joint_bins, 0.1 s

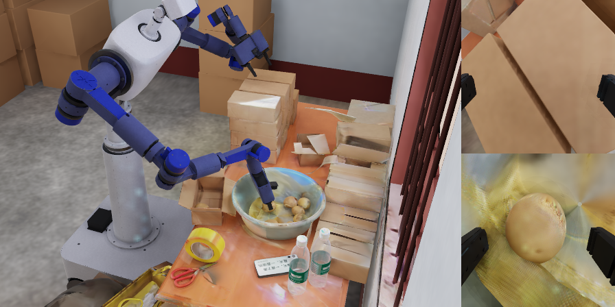R joints 3 81 13 -68 53 68 24, 543 -84 54, 23 19 -95, 57 -82 -2, 65. L joints 6 53 -56 -143 -50 125 -29, 353 422 352, 54 1 -84, -50 -80 -33, 82. Camera 923 -1533 1293, -28 78 -56, 94 34 0

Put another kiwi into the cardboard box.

127 130 128 131 127 126 127 204 128 128 128 128 128 128 128 254
